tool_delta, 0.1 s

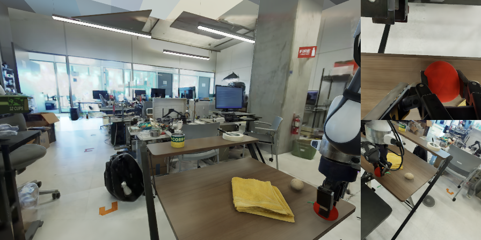R 452 331 386, -1 100 1, -87 0 -49, 41. Camera 372, 0 17 99, 100 -3 0

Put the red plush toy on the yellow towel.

R465521463500502479459
